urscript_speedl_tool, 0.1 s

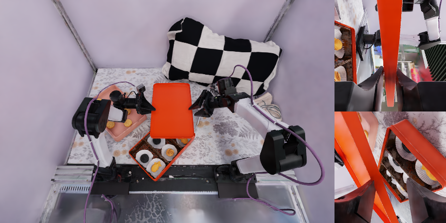R 123 687 410, -69 66 31, 60 75 -27, 48. L -83 676 413, 100 0 -1, 0 -100 2, 16. Camera 857, -2 86 51, 100 2 0

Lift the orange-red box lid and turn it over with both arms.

speedl(in_tool([0.000, 0.002, 0.006, 0.96, -0.40, 0.06]), a=5) # right
rq_move(118) # right
speedl(in_tool([0.000, 0.000, 0.000, 0.00, 0.00, 0.00]), a=5) # left
rq_move(255) # left
